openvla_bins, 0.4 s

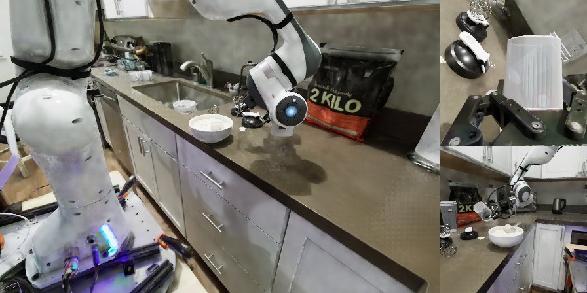R 219 -160 806, 17 -24 96, 68 -67 -29, 80. Camera 380, 1 -87 -49

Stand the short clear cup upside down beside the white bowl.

112 141 109 157 116 181 115
